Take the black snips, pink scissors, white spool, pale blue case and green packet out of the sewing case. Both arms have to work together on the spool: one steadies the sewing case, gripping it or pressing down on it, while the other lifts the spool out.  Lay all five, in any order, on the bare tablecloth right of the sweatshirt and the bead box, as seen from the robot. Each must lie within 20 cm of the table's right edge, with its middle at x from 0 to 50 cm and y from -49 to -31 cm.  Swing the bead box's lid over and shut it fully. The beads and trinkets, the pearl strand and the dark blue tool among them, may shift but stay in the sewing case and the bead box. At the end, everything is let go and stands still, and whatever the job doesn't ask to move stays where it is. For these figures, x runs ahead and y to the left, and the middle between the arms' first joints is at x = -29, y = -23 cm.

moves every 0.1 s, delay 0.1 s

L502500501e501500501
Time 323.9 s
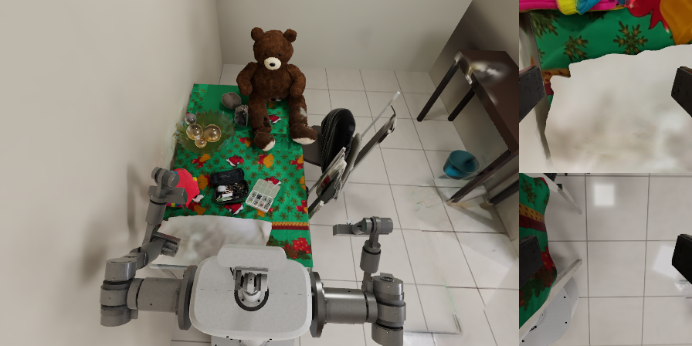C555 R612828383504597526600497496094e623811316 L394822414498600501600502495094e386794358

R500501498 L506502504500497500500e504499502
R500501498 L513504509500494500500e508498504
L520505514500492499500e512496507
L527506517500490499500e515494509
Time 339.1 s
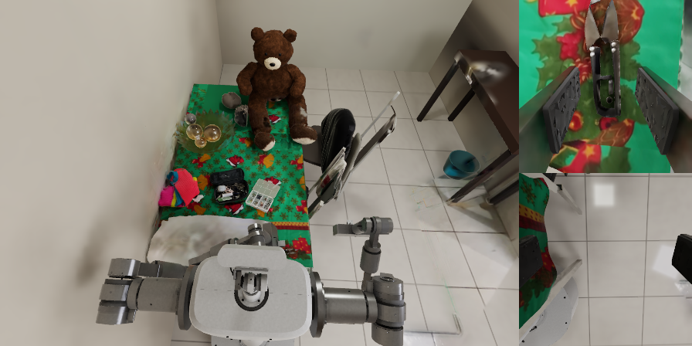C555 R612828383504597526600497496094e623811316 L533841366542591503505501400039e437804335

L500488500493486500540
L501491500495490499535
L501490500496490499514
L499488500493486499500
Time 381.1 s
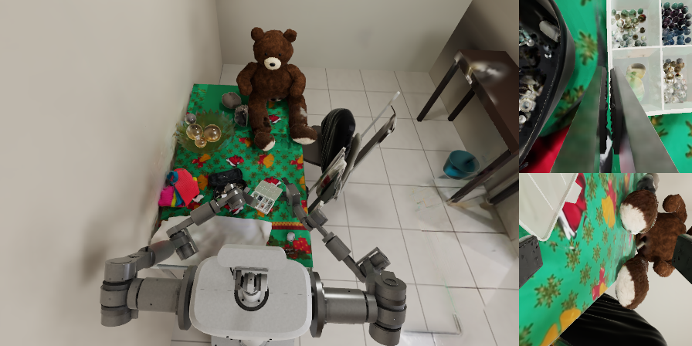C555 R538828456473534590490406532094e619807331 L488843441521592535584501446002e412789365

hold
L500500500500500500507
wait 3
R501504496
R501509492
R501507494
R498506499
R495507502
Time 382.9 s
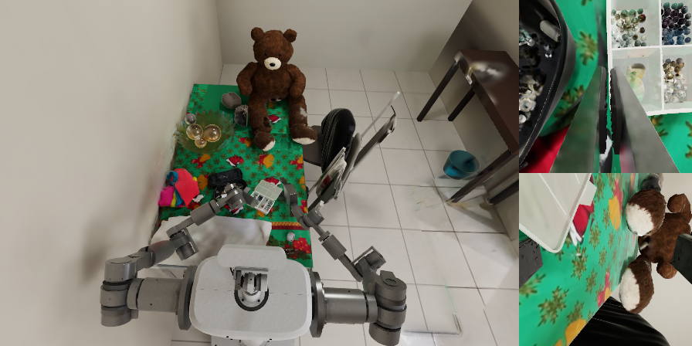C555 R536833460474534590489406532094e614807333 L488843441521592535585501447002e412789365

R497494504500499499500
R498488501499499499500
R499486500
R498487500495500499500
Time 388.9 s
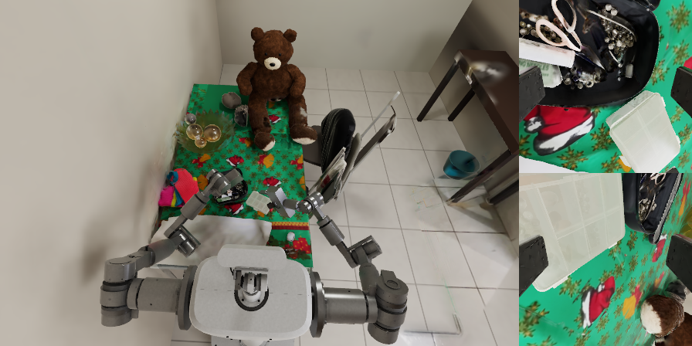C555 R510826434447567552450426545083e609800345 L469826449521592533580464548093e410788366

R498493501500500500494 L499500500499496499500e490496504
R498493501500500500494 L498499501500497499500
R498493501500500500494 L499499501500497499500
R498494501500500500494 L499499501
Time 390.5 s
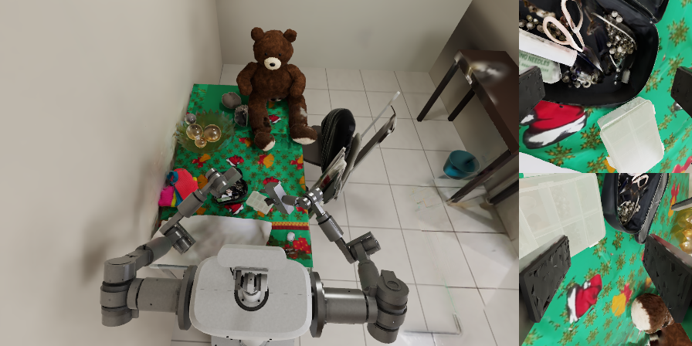C555 R508819435447567551450426545050e607797349 L468825449521592533572462558093e405786368

R499498500500500500495 L499500500500499499500
R499497500
R499497501 L500500500499498500500e494496503
R499497501 Le494496504
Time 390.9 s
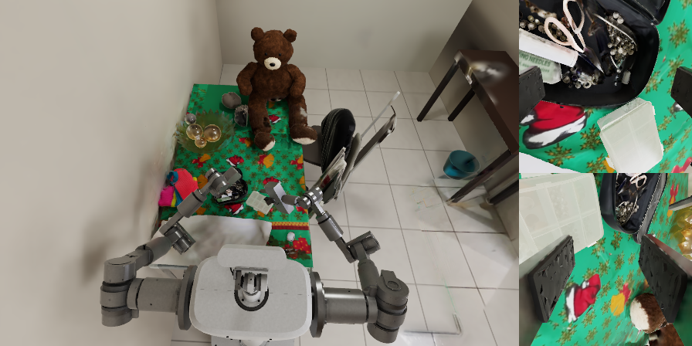C555 R508818435447567551450426545045e607797349 L468826449521592533571462559093e405786368

L499499501500499499500
hold
hold
hold
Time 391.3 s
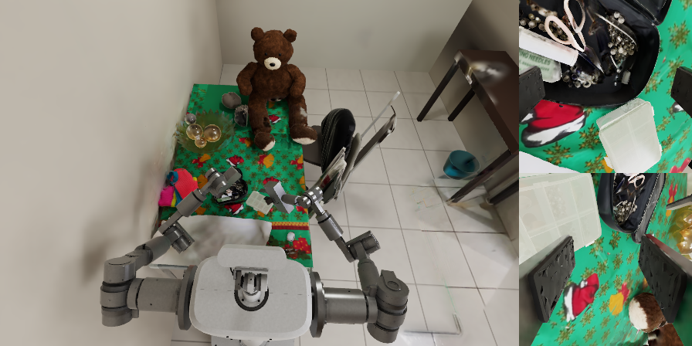C555 R508818435447567551450426545045e606796349 L467826449521592533571462560093e404786369

hold
hold
hold
hold
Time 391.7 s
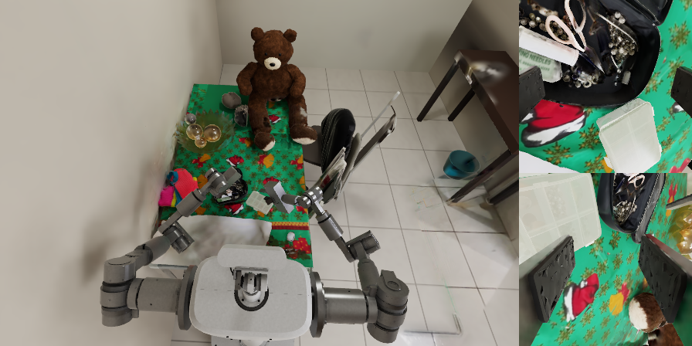C555 R508818435447567551450426545045e606796349 L467826449522592533570462560093e404785369

L498500501499497500500e501499501
L493501504497491500500e504497503
L487503507494484499500e508493505
L482504509491477498500e512490507
L480504507489472498500e515486509
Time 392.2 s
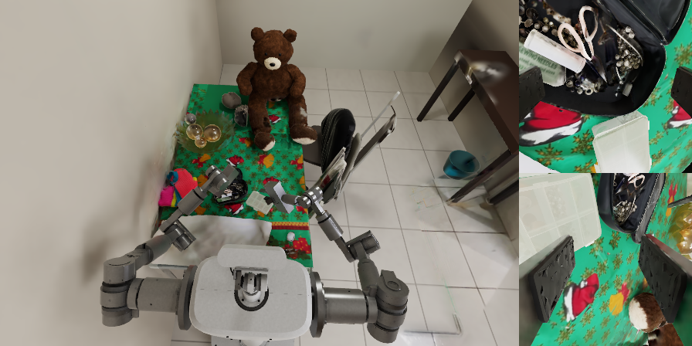C555 R508818435447567551450426545045e606796349 L462827452516594529554467578093e407782371

L480504503488469498500e517484510
L481505499487468499500e519483510
L484504495486468499500e519481510
L488503491487470500500e518481509
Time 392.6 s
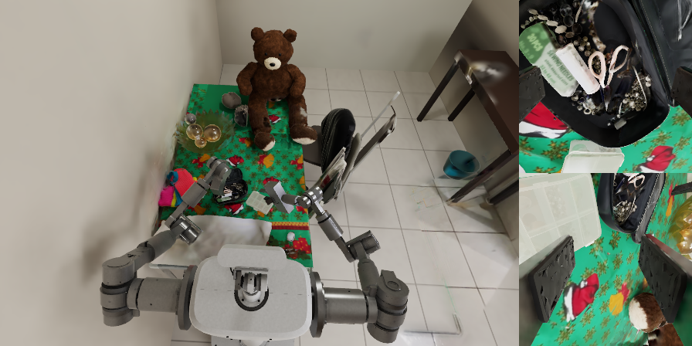C555 R508818435447567551450426545045e606796349 L455829452507598517515482597093e413777374

L492502488488473501500e517483508
L495501487489478501500e515486506
L498500489492484501500e511489504
L499500493496490501500e506494502
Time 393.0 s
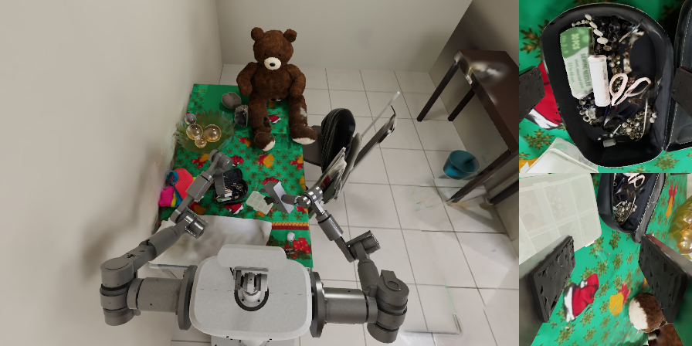C555 R508818435447567551450426545045e606796349 L451830447501600502478499598093e419771377

L500500497498496500500e502498501
hold
hold
hold
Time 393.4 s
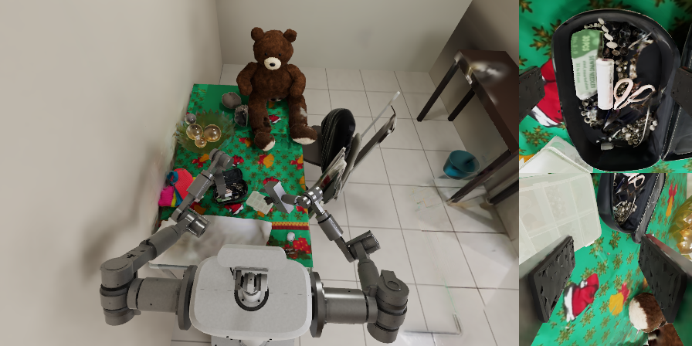C555 R508818435447567551450426545045e606796350 L451830446501600499472501596093e421769377

hold
R497500502e498500501
R490502507500498500500e491497504
R480504513499496500500e481494508
R471506517499495500500e472490512
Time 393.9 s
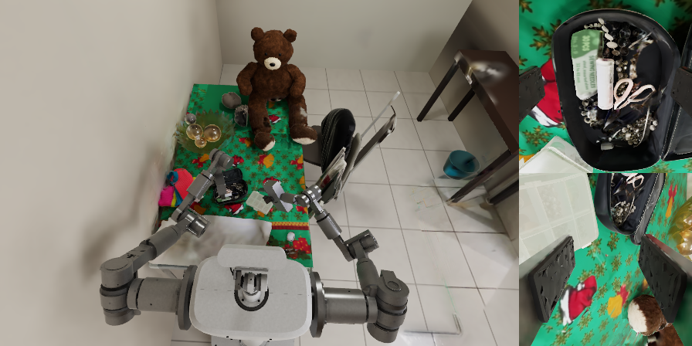C555 R505818438446568550450426545045e603795351 L451830446501600499472501596093e421769377

R464507518499494499500e465486514
R460509517498493499500e461483514
R458509514498493499500e459482513
R459510510499493499500e460481510
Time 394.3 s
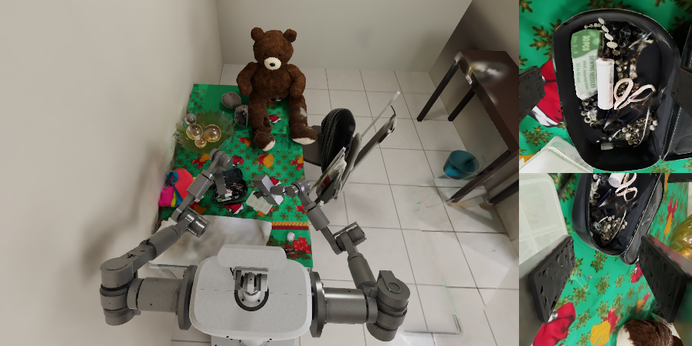C555 R491823446443570543444428542045e589789357 L451830446501600499472501596093e421769377

R462511506500494498500e464482508
R469510503499495498500e469484506
R477508501499496498500e476487503
R486505500500497499500e485492501
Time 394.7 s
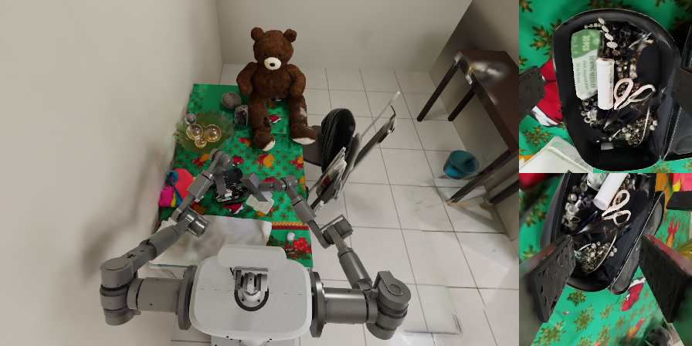C555 R478828449441572538439430538045e576783360 L451830446501600499472501596093e421769377

R493501500e495497500
hold
hold
hold
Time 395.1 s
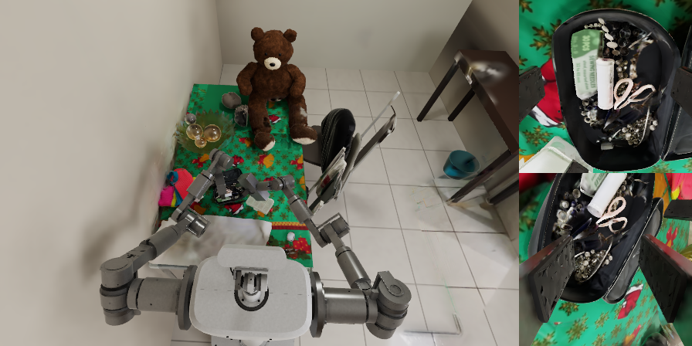C555 R475828449441572536438430537045e573781361 L451830446501600499472501596093e421769377

hold
R500504499 L500505500500500500495
R500507499 L500509500500500500495
R499506499 L500508500500500500494
R499506500 L501507500500500500494
R499506500 L501508500500499500494e488501502
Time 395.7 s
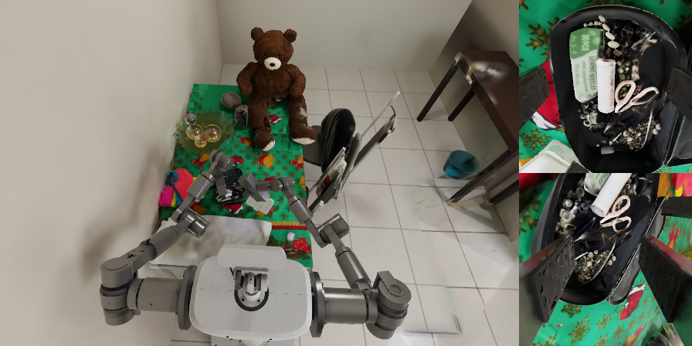C555 R475830449441572537438430537045e573782360 L451833446501600499472502596085e420770377

R499506500 L500508499500499501494e486501503
R499505499 L498507500500500501494
R499504499 L500504500500500500494
R499504500 L500504500500500500494
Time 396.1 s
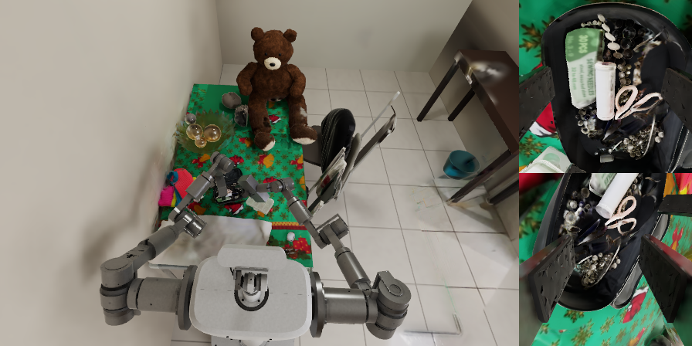C555 R475832449441572537438430537045e572782360 L451836446500600499471501596076e417770378

R500504500e495503495 L500505500500500500494
R500503499e495503495 L500505500500500500494e492501501
R499503499 L500504500500500500494e491500502
R499503500 L499504500500500500494
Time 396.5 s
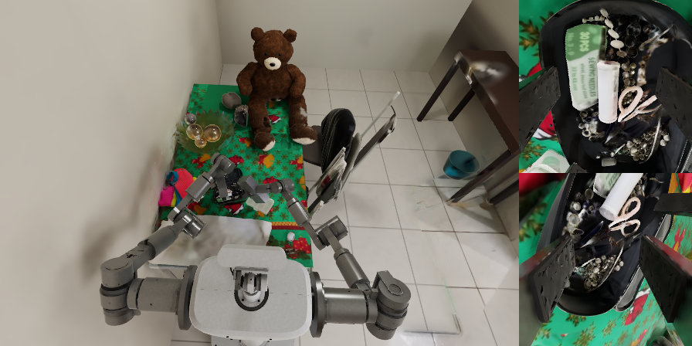C555 R474834449441572537438431537045e571783359 L451838445501600499471501596068e416770378

R499502500 L500502500500500500494
R499502500 L500502500500499500494
R500502499 L500503500500499500494
R500502499 L501503500500500500494
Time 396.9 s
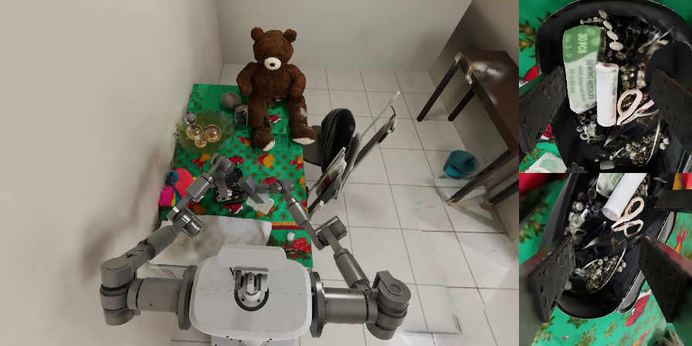C555 R474835449441572537438430537045e570783358 L451839446501600499471501596059e415770378

R500502500 L500503500500500500494e493500501
R500502500 L500503499500500500494e492500501
R500502500 L499503499500500500494
R500502500 L500502500500500500494
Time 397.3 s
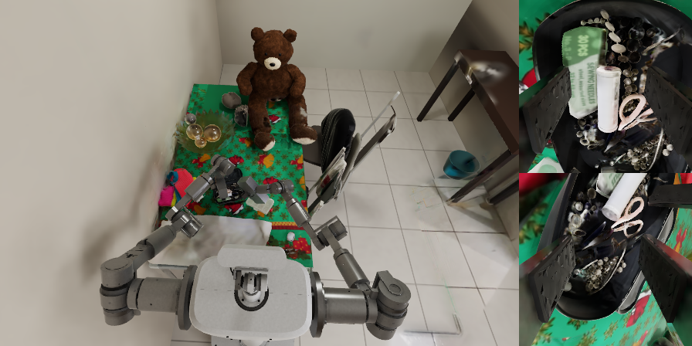C555 R474835449441572537438430537045e570783358 L451840445500600499471501596052e414770379

R500502499 L500502501500500500494
R501502499 L500502500500500500494
R501503498 L500502500500500500494
R501503498 L500502500501500500494
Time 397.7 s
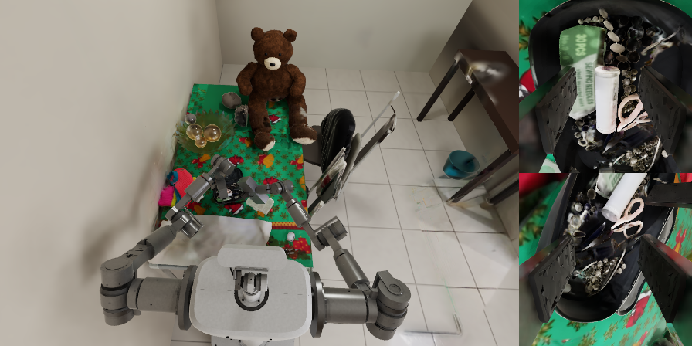C555 R474835449440571537439430536044e570783358 L451841446501600499471501596043e414770379

R501503499 L500503500501500500494
R502502499 L500503500500500500494
R501502498 L500502500500500500494
R500502499e496502496 L500501500500500500494
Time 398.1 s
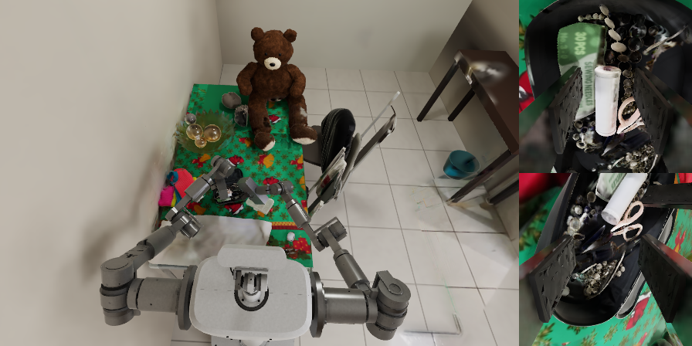C555 R473836448440571537439430536044e570784357 L451842445501600499471501596034e414771378

Re496501497 L500500500500500500494e496497502
R500502498 L500500500500500500494e496497502
L499500500500500500494
hold
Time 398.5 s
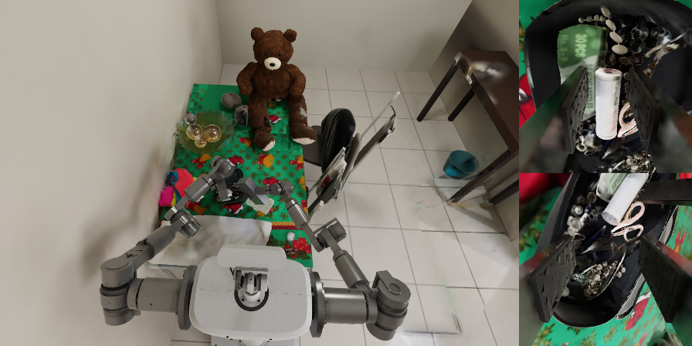C555 R473836448440571537439430536044e569784357 L451842445500600499471501596026e413770379

hold
hold
hold
hold
hold
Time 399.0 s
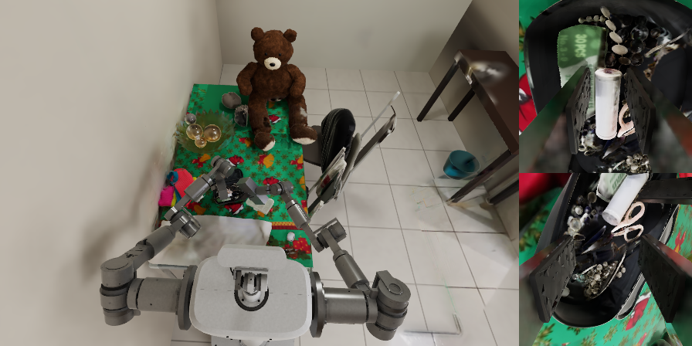C555 R473836448440571537439430536044e569784357 L451842445501600499471501596024e413770379

R500501500
R501503500
R501504500
R500503500
R500502499
hold
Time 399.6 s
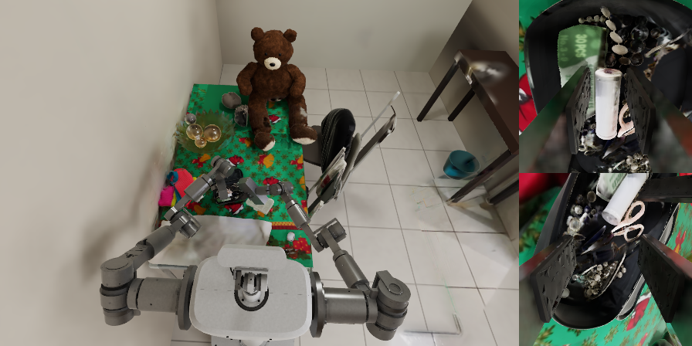C555 R473836448440571537439429536043e569784357 L451842445501600499471501596024e413770379

R501502499
R501502499
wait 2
L500502500
L501504500500502500500
L501503500
L500503500
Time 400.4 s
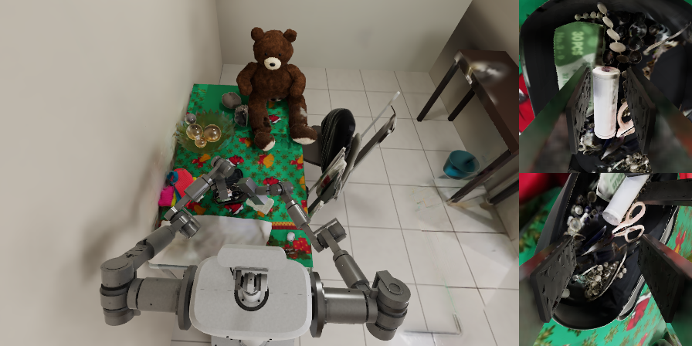C555 R473836448440571537439429536043e569784357 L452843446501600500472501596024e413770379

L500502500500500500495
L500501500500500500495
L500500499500500500494
L501500499500500500494
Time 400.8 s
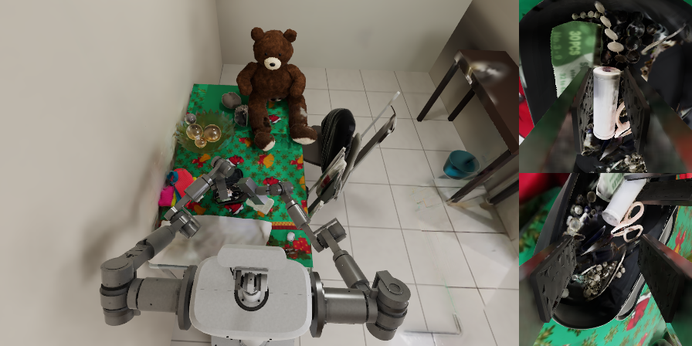C555 R473836448440571537439429536043e569784357 L452843446501600500472500596018e413770379

L500501500499500500494
L500501500499500500494
L500500499500500500495
L500500499500500500495
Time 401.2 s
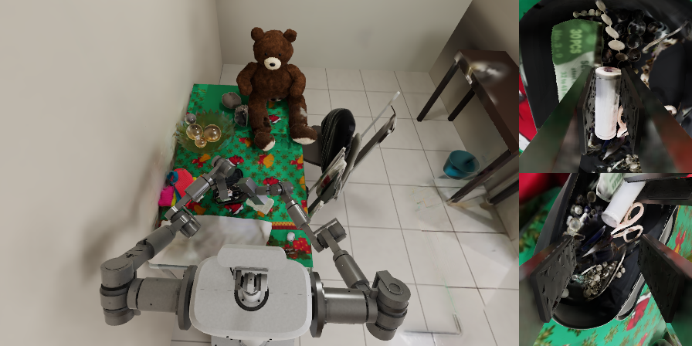C555 R473836448440571537439429536043e569784357 L452843446501600499472501596016e413770379

L500497500500500500507
L500494500
L500490500
L500487500
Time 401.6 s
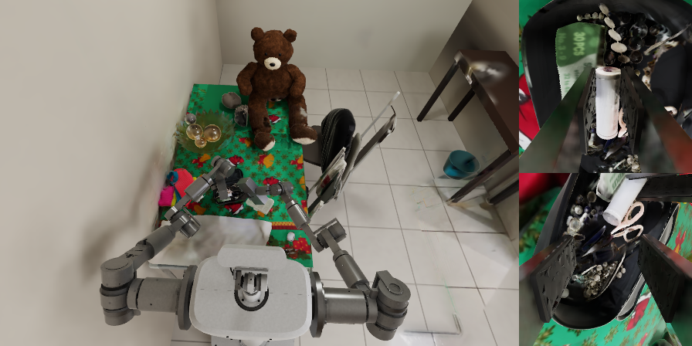C555 R473836448440571537439429536043e569784357 L452842445500600499472501596016e413770379

L500485500
L500485500
L500489501
L500490501500508500500
